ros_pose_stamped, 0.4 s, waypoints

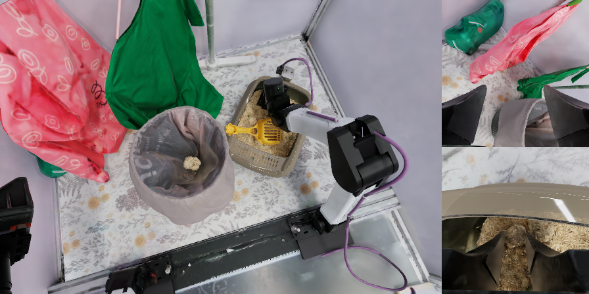R 492 -290 30, 74 -29 -61, -47 -87 -16, 31. L 241 334 415, 89 35 -30, 46 -65 61, 87. Camera 144 -1 767, 26 -7 -96, -27 -96 0
right_pose: {position: {x: 0.4923, y: -0.2903, z: 0.0303}, orientation: {x: 0.861, y: -0.254, z: 0.438, w: 0.038}}
right_gripper: {position: 0.0306}
left_pose: {position: {x: 0.2408, y: 0.3342, z: 0.4147}, orientation: {x: 0.693, y: 0.409, z: 0.586, w: 0.093}}
left_gripper: {position: 0.0874}

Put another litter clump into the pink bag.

right_pose: {position: {x: 0.4657, y: -0.2747, z: 0.0994}, orientation: {x: 0.864, y: -0.252, z: 0.435, w: 0.031}}
right_gripper: {position: 0.0243}
left_pose: {position: {x: 0.2411, y: 0.3346, z: 0.4149}, orientation: {x: 0.692, y: 0.407, z: 0.590, w: 0.090}}
